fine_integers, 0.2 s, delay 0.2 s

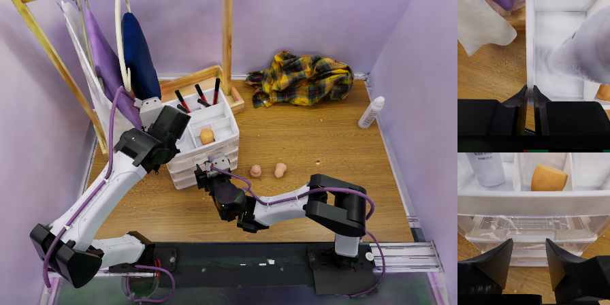R 256 106 162, 93 38 -4, 38 -93 1, 51. L 264 229 242, 66 26 -70, 36 -93 0, 8. Camera -160 45 958, 50 -1 -87, -1 -100 0
25632,10642,16178,-20500,-4117,-19833,5103,26426,22867,24212,-27276,-5136,-11402,847

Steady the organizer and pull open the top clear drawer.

26967,11165,15926,-20501,-4076,-19846,5198,26332,22747,23905,-27367,-5098,-11199,0
